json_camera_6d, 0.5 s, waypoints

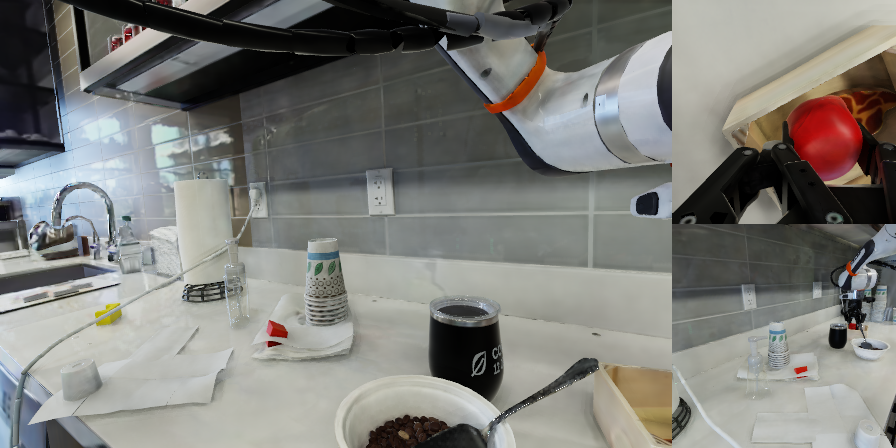R 352 168 289, 4 100 8, -79 8 -61, 42. Camera 268, -6 -99 -9
{"arm": {"position": [0.352, 0.168, 0.289], "rotation": [0.610, 0.038, -0.792, -0.792, 0.077, -0.606], "gripper": 0.042}}

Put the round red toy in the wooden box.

{"arm": {"position": [0.354, 0.180, 0.292], "rotation": [0.608, 0.035, -0.793, -0.791, 0.108, -0.602], "gripper": 0.003}}
